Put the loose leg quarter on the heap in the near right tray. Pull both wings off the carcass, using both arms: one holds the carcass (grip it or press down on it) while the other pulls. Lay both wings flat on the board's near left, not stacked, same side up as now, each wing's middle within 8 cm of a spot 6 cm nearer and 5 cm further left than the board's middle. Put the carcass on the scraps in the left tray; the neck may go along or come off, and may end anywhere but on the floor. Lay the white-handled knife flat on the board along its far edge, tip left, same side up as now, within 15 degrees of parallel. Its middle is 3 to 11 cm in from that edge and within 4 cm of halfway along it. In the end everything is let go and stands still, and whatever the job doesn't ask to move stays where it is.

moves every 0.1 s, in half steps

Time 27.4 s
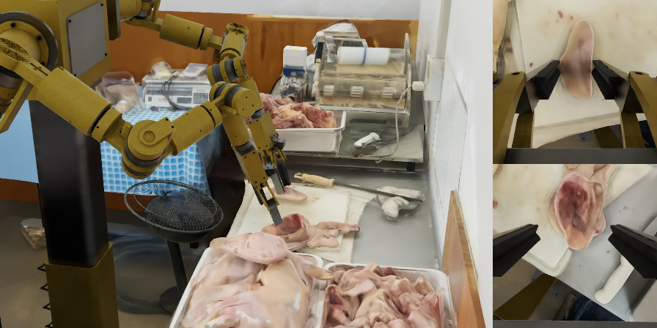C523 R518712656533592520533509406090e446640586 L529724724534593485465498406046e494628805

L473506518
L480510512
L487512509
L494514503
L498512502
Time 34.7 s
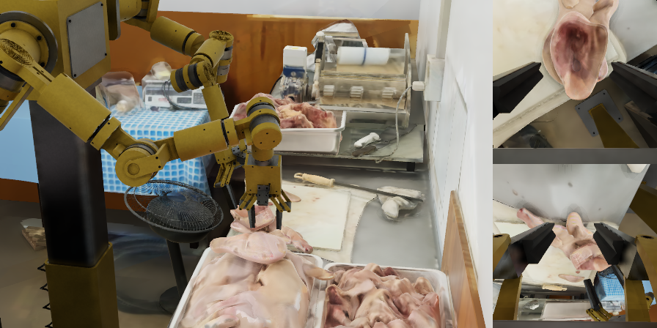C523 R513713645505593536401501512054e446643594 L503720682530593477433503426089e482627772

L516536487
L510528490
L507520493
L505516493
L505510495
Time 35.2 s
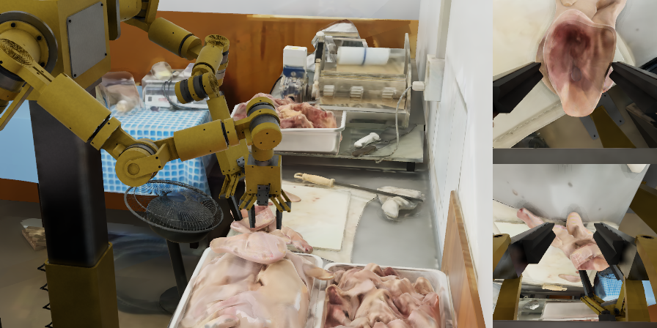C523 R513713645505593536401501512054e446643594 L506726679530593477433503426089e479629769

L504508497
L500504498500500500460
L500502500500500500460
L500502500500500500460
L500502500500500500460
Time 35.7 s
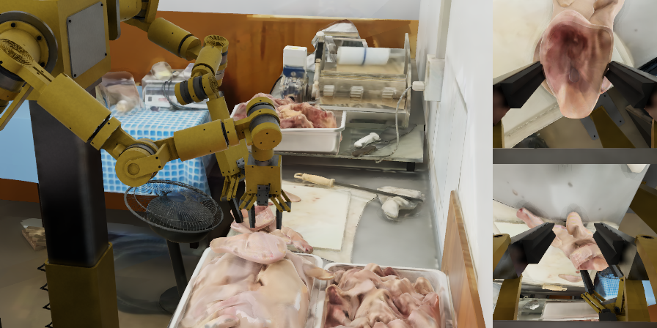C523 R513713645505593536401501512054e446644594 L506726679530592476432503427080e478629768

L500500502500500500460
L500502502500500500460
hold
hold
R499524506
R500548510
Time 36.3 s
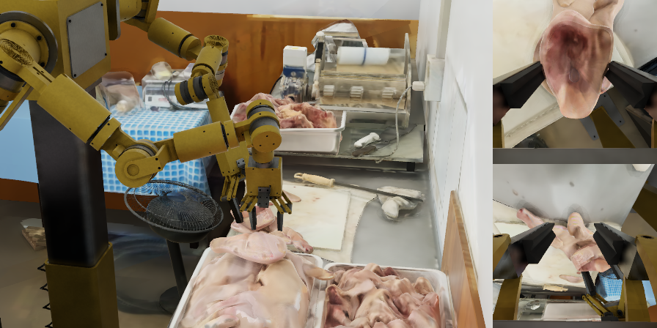C523 R514715646506593536401502513054e446644595 L506726678530592476432503427080e478629768

R497554515
R497548517
R497538515
R496530513
R498520511
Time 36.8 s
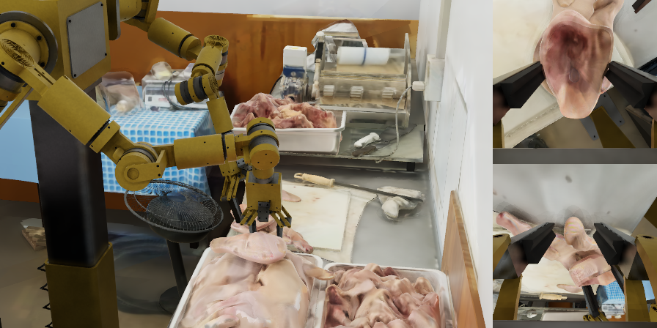C523 R514725649506593536401501513054e444647597 L506726678530592476432503427080e478629768

R500516508
R499512504
R499508504
R500506502500498502460
R498502502500498502460
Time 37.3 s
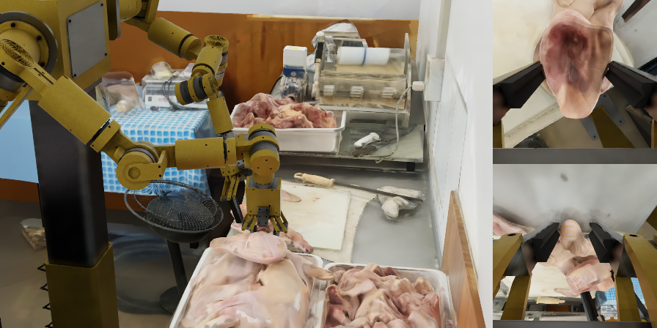C523 R514729650504593536401500512037e444647599 L506726678530592476432503427080e479629768

R500498502500500500460
R500500500500500498469
R500500500500500500469
R500500500500500500469
hold
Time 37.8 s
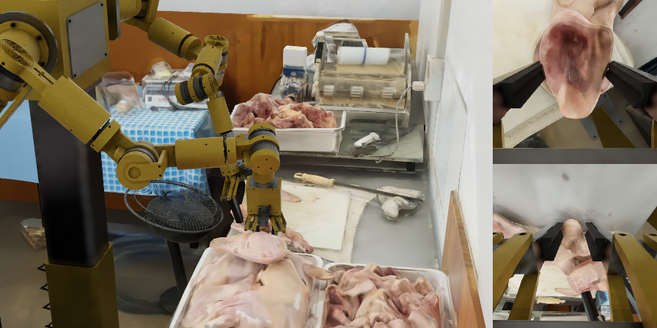C523 R514729650505593536401500512032e444646599 L506726678530592476432503427080e478629768

hold
hold
hold
R500498492
R499498484
R496500480
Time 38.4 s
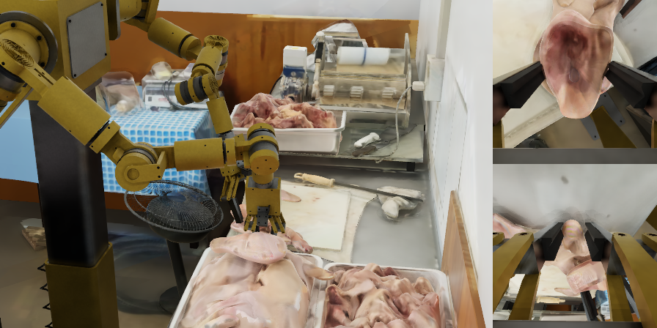C523 R513729649505593536401500512030e444647597 L506726678530592476431503427080e478629768

R496500478
R497498476500500500471
R499496472500500500471
R496488468500500500471
R495480466
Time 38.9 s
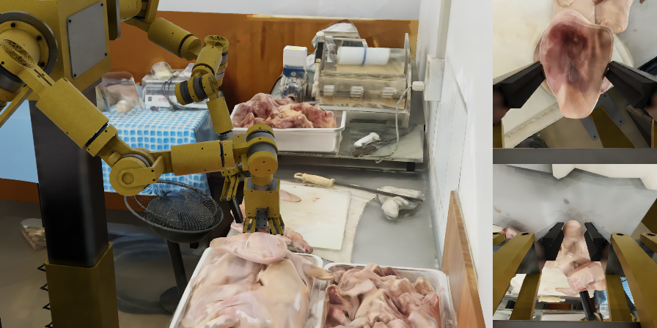C523 R512726642505593536401500512029e443648593 L506726678530592476432503427080e478629768

R499472476
R501466485
R501480494
R502494498
hold
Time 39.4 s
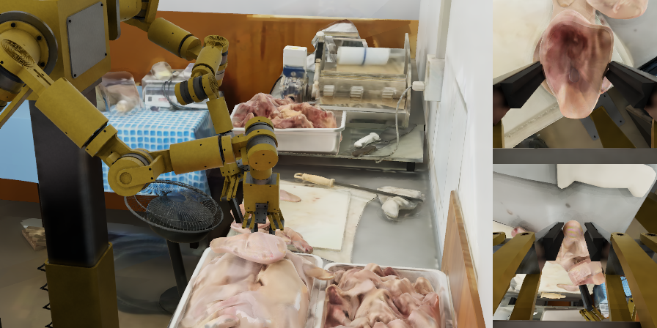C523 R512721639505593536401501512029e443648591 L506726678530592476432503427080e479629769

hold
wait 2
L498474502
L498446502
R502500530500506500490 L509424517500492500490
R505500558500512500490 L517408533498486498490
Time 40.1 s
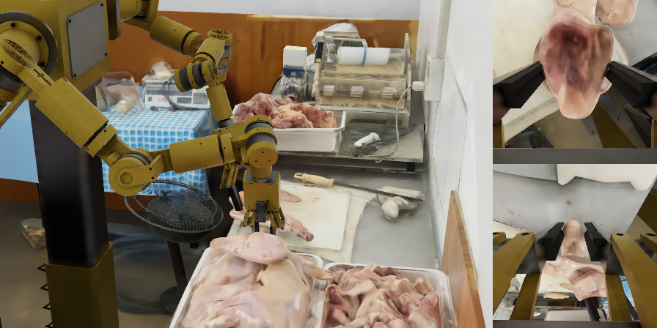C523 R513721642506593536401500516029e443648594 L506716683530593479436503424080e482624771

R505500597500516500490 L526410562497476494490
R505500621500522500490 L535414585497468494490
R504496636502522500490 L538418590497466494490
R503496640502520500490 L538418590497466494490
R502496634502520500490 L536418591497466494490
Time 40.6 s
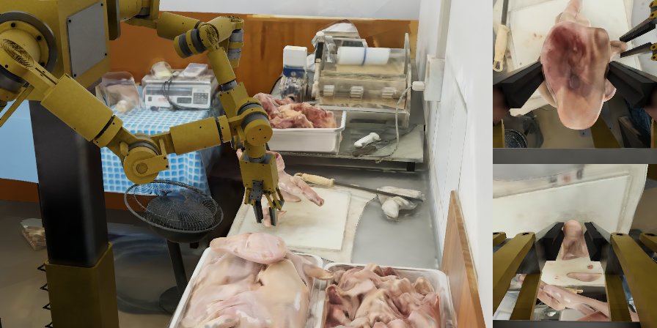C523 R516722673514593533408500538029e442647613 L514694706539591488463504407080e491615782

R503494628502520500490 L536416591497466494490
R500496604500514500490 L534418591497466494490
R498498582500510500490 L536418591497466494490
R498508553502506500490 L535422593497464496490
R496520531 L533424597497462494490
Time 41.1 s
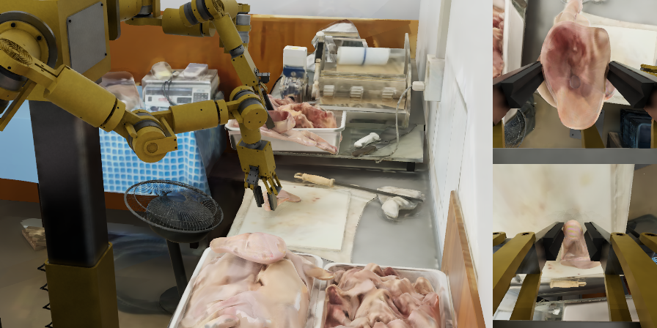C523 R516723693518593532413500549029e441640628 L522675729544590500493504400080e495607792

R498524513 L529434604499460494490e511484537
R499518504 L525444609497458496490e510492541
R498512502 L518464615498458498490
R498510500 L518474621500456498490
R500506500500502500528e506494491 L514488624498454500490
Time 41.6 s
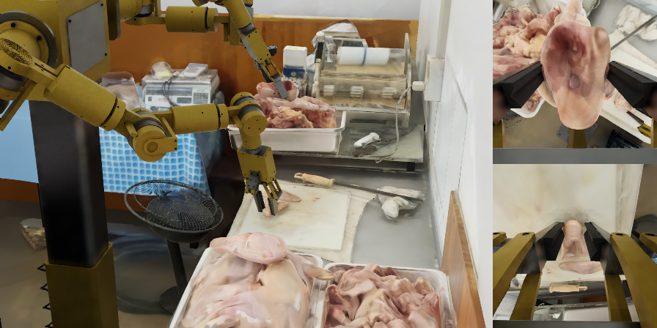C523 R516727695518593532413500549030e441639629 L528662763542588520537503407080e498605805

R500502500500502500528e508492490 L510498626498454500490
R503500495498500498524 L507504629500454500490
R502500500500500500506 L505506627500452502490e499490580
L505528609498460502490e497496578
L509542596500466498490
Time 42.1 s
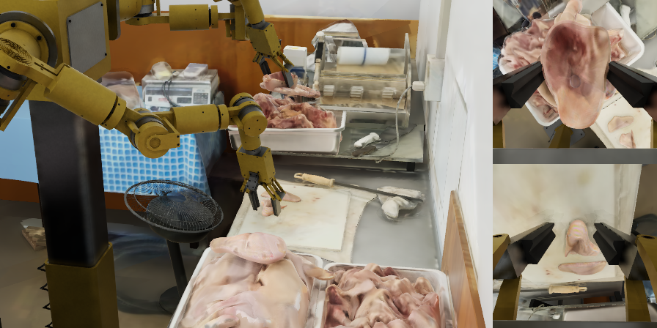C523 R516728695518593532413500550055e442638628 L530664792532589533569502428079e498605822

L501554559500480500490
L499558527500492502490
L498548511
L497538505e498508509
L498528502e499502506
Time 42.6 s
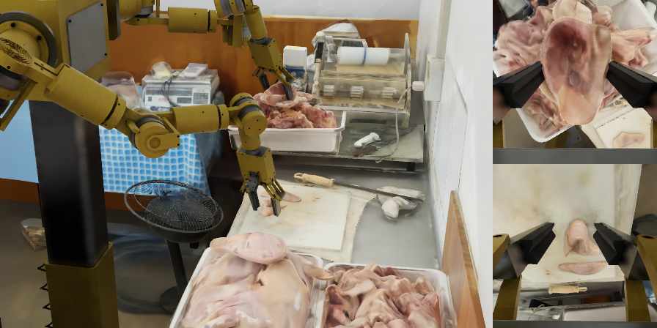C523 R516728695518593532413500550055e442638627 L530678800528589536576502435079e497612829

L501518504
Re507492493 L500514502
Re506492491 L500510500
R503500493 L500506500500500500514
L500502500500500500512
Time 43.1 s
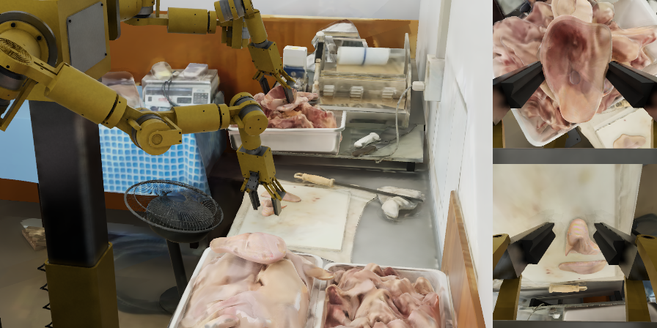C523 R516727695518593532413500550055e442638627 L530680800529589536576502435080e497613830

L500502500500500500510
hold
hold
hold
hold
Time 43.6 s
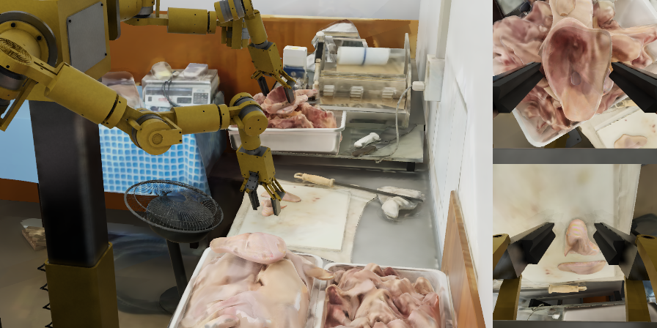C523 R516727695518593532413500549055e443638626 L530681800528589536576502435089e497613829

hold
R496476491 L497478496
R490452482498498500500 L495456495
R485454454479482496517 L488436482
R479462433462466493517 L480426471
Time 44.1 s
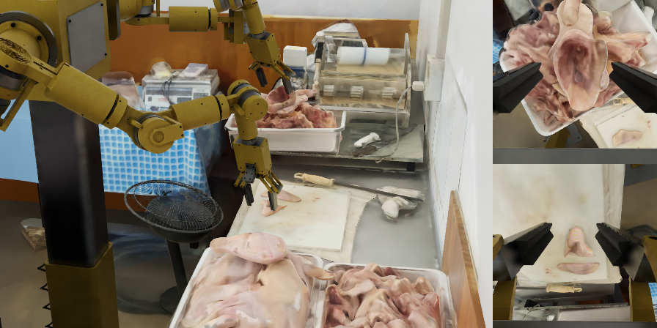C523 R512720687516596523409505541065e443637624 L527671799528589537576503436089e497608827

R481474432455458490511 L473432456
R481488432449456492500 L465442448
R477494433447454492500 L471460457e503444463
R475492436449454492500 L481474467e500444478
R477494435449454492500 L494480489
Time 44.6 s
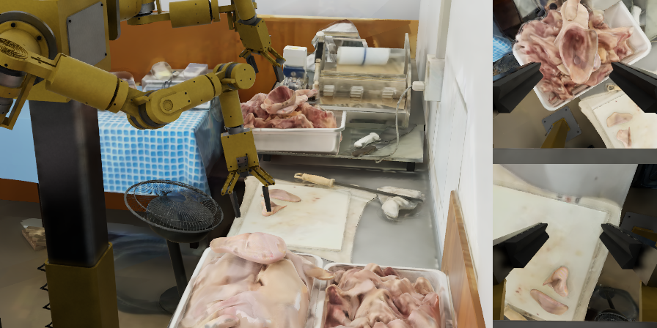C523 R507718669520597487402520498071e444631630 L520660790528589536576502436089e499597818

R477496433449454492500 L499492496
R475498434449454492500
R475500434448454494500 Le497478505
R475500434448454494500 Le497474507
R473500434449454492500 L503496504
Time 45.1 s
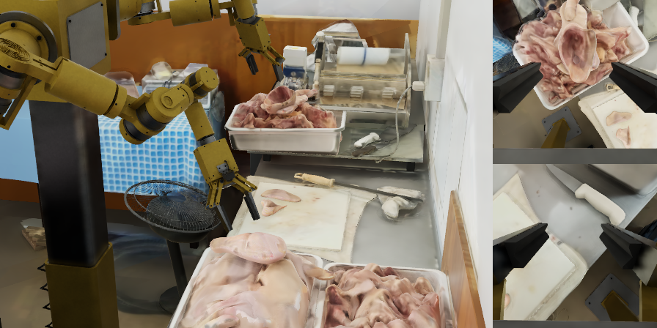C523 R499716648542578453418510443071e439639629 L520659789528589536576502435089e498593818

R476502438454458493500
R479504443456460494500
R483502456467470496500
R486504468475478499500 Le497478505
R495502485487490498500 Le497480505
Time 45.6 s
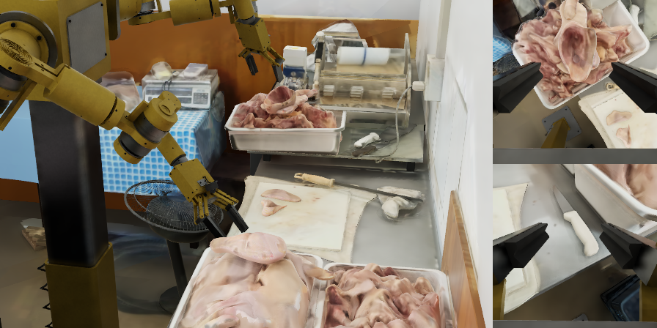C523 R495717636560559446438492422071e437647622 L520660789528589536576502435089e498592818

R497502496 L502498502
hold
hold
hold
hold
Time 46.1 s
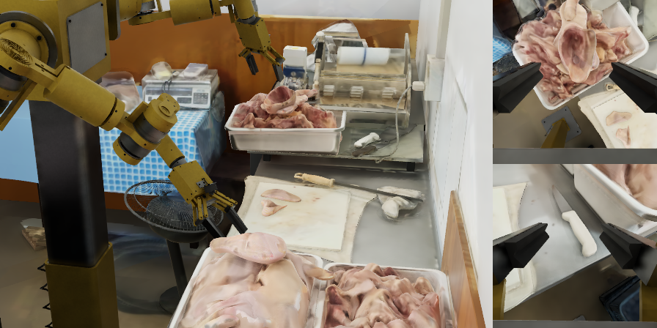C523 R495717636560559446438491422071e437648621 L520660789529589536576502435089e498591818

hold
hold
hold
R517516482
R534532467
R542538455
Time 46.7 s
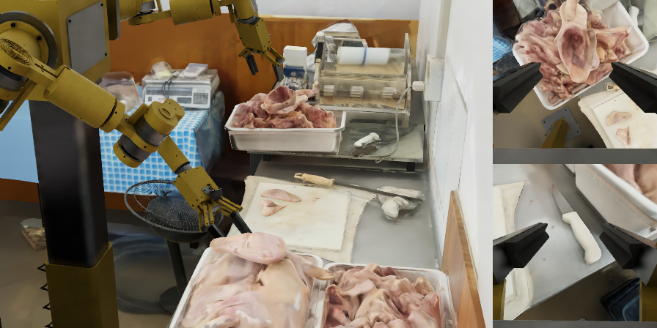C523 R500721632560559446438492422071e437648619 L520660789528589536576502435089e498591818

R542540455
R537536458
R530532466
R522524475
R515516481e495512487
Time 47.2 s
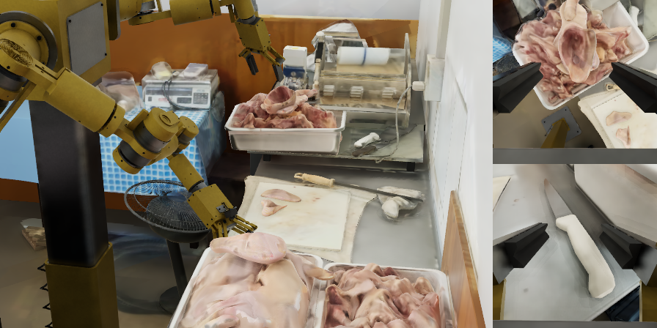C523 R508729625560559446438492422071e437650614 L520660789528589536576502435089e498591818

R499508494502490512481e504506460
R482508501504482522481
R480498502508476529481
R474494505509470537494
R485494499506472531500
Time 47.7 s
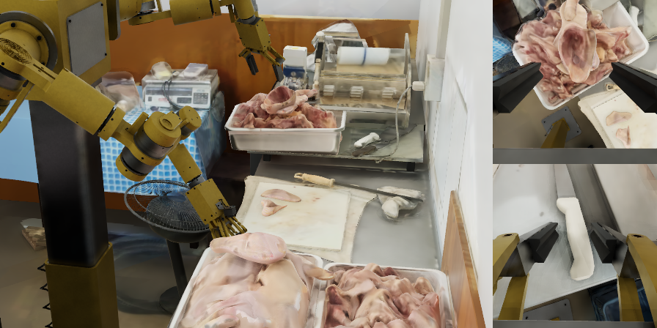C523 R502730627553576462460483410046e442647597 L520660789528589536576502435089e498591818

R497494494505478526500
R499496496506484519500
R501496496505488513500
R501496496502492510500
R502496498502494508500
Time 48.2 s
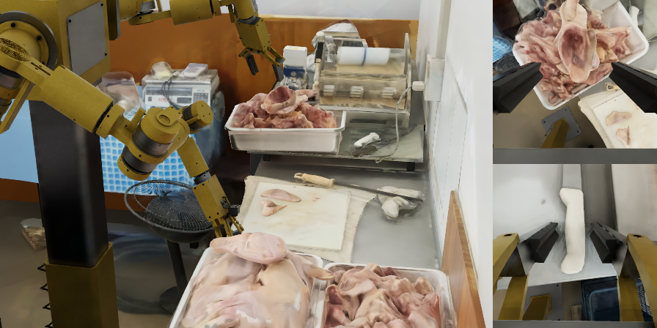C523 R501730627544585472476481405046e445642588 L520660789528589536576502435089e498591818

R500498500501494506500
R502498498501496504500
R502500498500498502460
R502500500500500500460
R500500502500500500467
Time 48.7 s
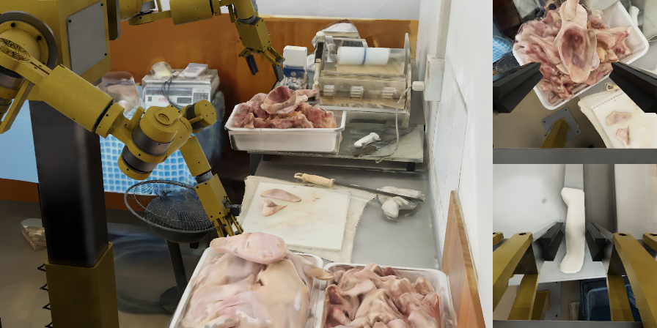C523 R501730626542587474479481404032e445640586 L520660789528589536576502435089e498591818

R500500500500500500468
R500500500500500500468
R500500500500500500469
R508474509
R516448517
R539442543500480498490
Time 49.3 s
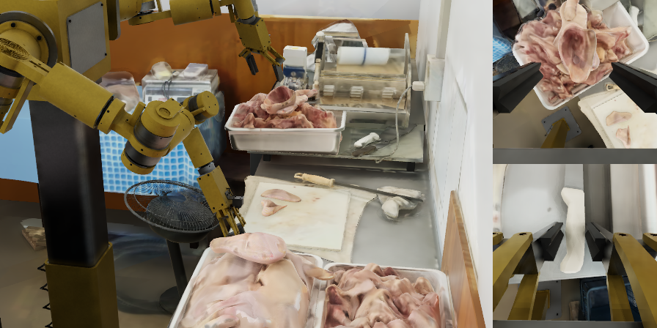C523 R502725628542587473479481404032e447638588 L520660789528589536576502435089e498591818

R557448564498458498490
R570470574497442496490
R577490581497432494490
R576498575495430495490
R575498573495430497490
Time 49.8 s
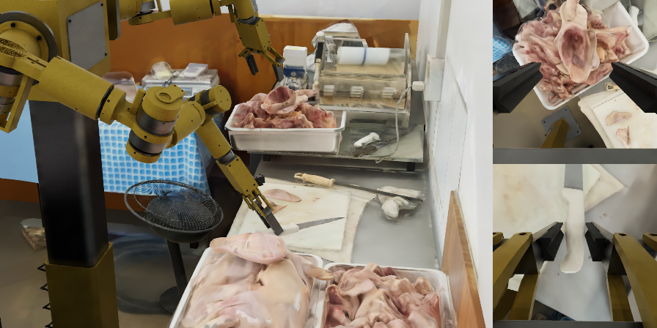C523 R522718652553585503542477412032e450631587 L520660789528589536576502435089e498591818

R575498573495430497490
R578498574495430497490e503500516
R573498569495436497490e503504538
R562500569498442498490
R537500542500468500490
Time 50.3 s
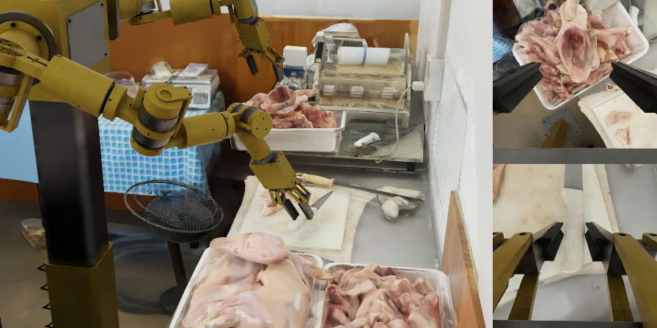C523 R540719670545584529584471454032e451629594 L520660789528589536576502435089e498591818

R529504533500478500490
R533508542498466498490
R523520532500478502490
R509528523503492504490
R501524514
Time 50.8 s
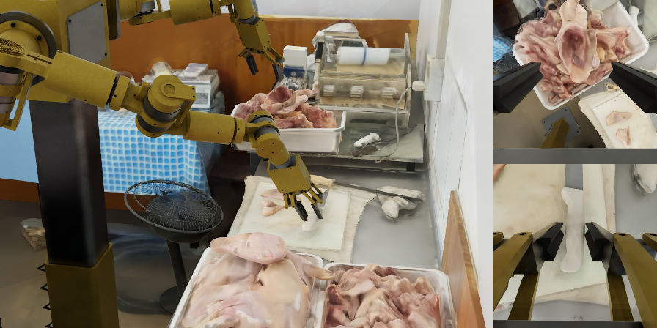C523 R547723676539584537591470472032e451626610 L520660789528589536576502435089e498591818

R496520509
R499514504
R498510502
R496506503500500500527e498506500
R498502502500500500527
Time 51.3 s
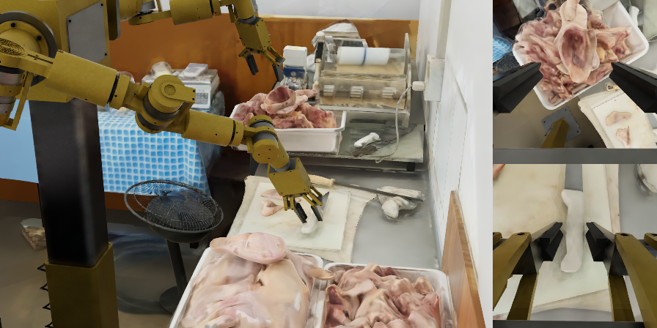C523 R547725678539584538591471471034e451626614 L520660789528589536576502435089e498591818

R500502500500500500524
R500500500500500500506
hold
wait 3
R490482492
R482462483
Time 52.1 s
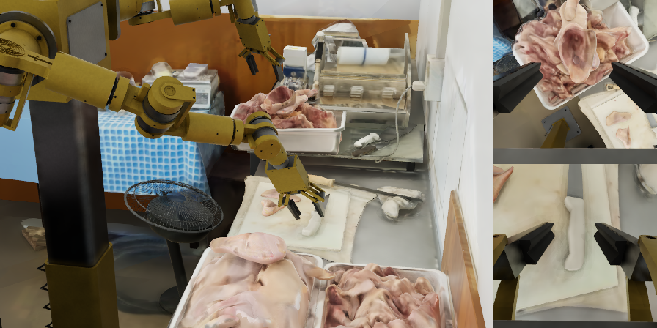C523 R545722678539584538591472470057e451627607 L520660789528589536576502435089e498591818

R471452455
R462442442
R453442428
R447444419
R450450422
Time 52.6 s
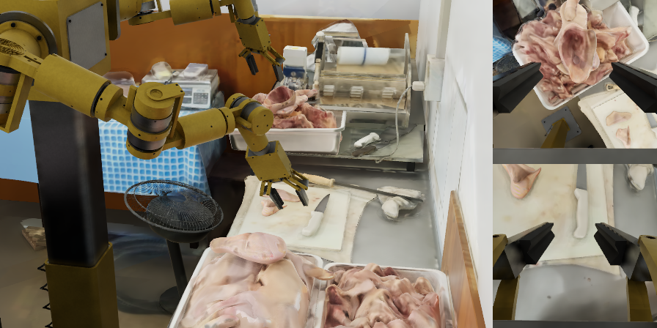C523 R531707664538584538591471471057e450626578 L520660789528589536576502435089e498591818

R456456429
R467466447
R478476461e483498456
R490488480e490504480
R498498492
